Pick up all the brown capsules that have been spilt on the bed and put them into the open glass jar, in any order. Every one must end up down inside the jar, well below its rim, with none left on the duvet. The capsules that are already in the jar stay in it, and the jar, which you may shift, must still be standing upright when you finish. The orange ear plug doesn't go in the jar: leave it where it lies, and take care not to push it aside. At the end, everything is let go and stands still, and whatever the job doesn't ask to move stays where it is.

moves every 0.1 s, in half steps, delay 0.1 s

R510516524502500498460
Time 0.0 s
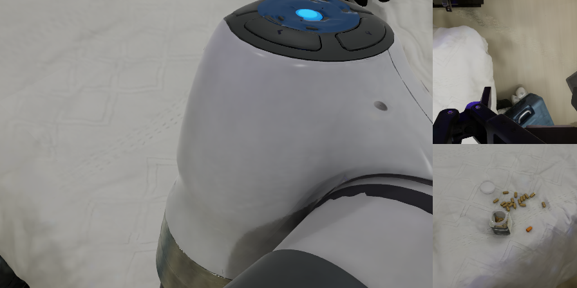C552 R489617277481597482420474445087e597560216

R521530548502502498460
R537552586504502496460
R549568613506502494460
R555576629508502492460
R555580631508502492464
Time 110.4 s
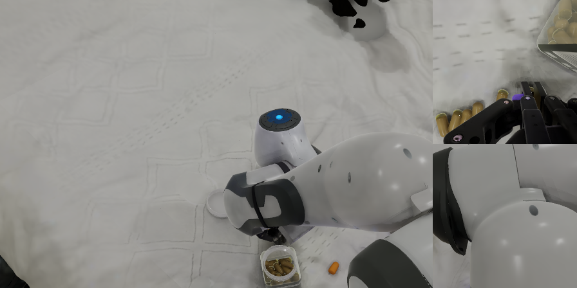C552 R529747379508599489421500439009e553605299

R494410502
R492378490502500498491
R492354478506498496491
R493350450516498492491
R499354424522496490491
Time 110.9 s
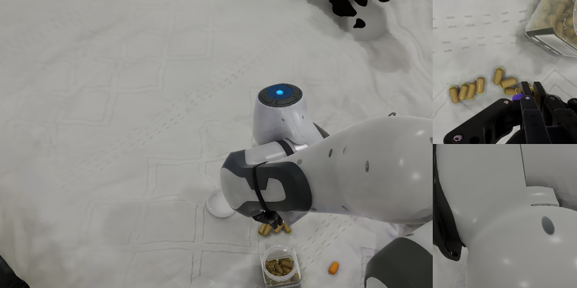C552 R525730381506600493421501439008e554596294

R503386388526496488491
R506416364530496490491
R512464366528496490491
R519500378524498494491
R521524416516498496491
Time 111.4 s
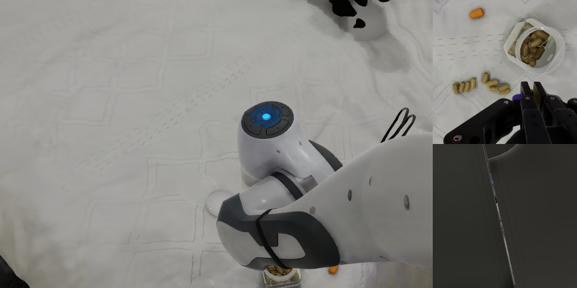C552 R522713363512599508422514439009e555577276

R523534452510498498491
R520526484506498498491
R516516504
R510506514504498496491
R506504516504498496491
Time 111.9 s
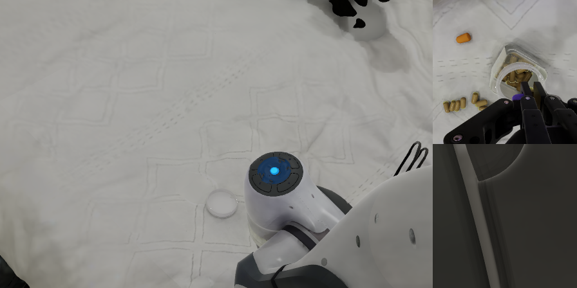C552 R525718352512599512422516439009e555573271

R504502518504498496491
R504502518504498496491
R504502518504498496491
R504502518504498496491
R502502516
R500502514
R496502510
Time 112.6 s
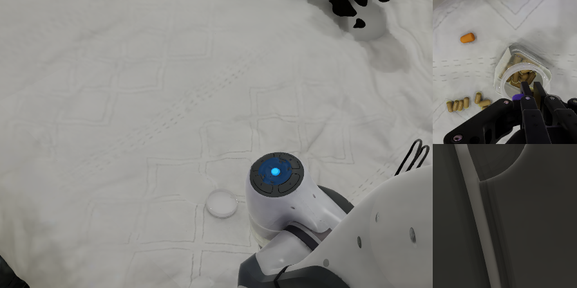C552 R526718353513598513423518439008e555574271

R496502508
R496502504
hold
hold
hold
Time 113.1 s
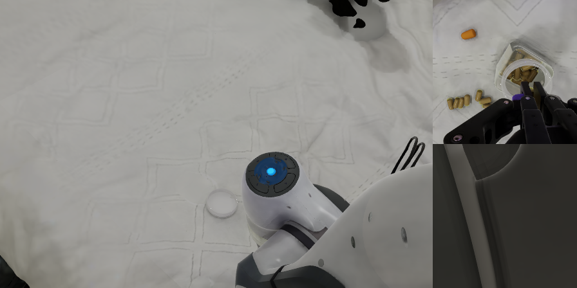C552 R525719355514598513423519439008e554574271

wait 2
R502506500
R504512500
R506526502
R506534504
R506538504
R504536506
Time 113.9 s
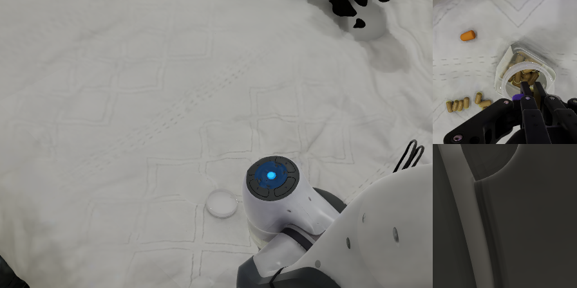C552 R526722355514598513423519439008e553576273

R504528506
R502524508
R502522508
R500520506
R500518506
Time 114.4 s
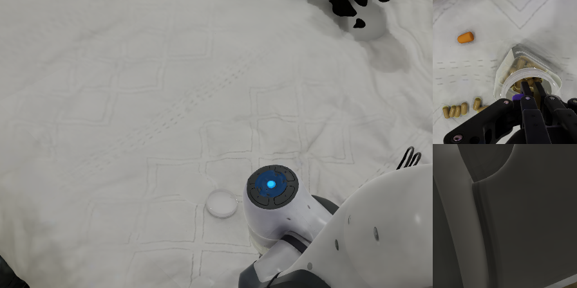C552 R527726355515598514424520438008e551578275

R500518504
R500514504
R498510502
R498506502
R496502502
